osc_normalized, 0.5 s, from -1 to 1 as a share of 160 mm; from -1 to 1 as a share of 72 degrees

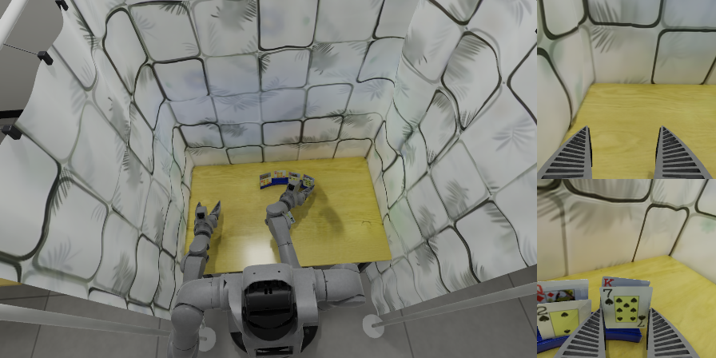R 579 -223 69, 66 -56 -49, -56 -81 18, 59. L 494 273 101, 86 0 -50, 1 -100 1, 89. Camera -147 -12 1447, 49 -1 -87, -6 -100 -3

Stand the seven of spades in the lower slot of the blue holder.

[0.001, 0.001, -0.051, 0.000, 0.000, 0.000, 0.20, 0.000, 0.000, 0.000, 0.000, 0.000, 0.000, -0.50]
